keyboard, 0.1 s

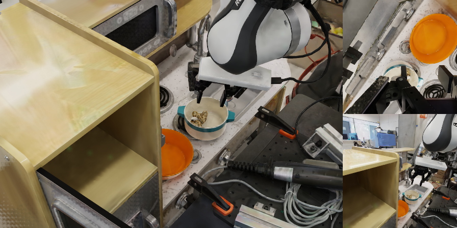R 88 661 694, -16 98 6, -98 -17 4, 50. Camera 991, 0 71 70, 100 0 0

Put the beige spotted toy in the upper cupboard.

> d1 f5 w7 e1 x1
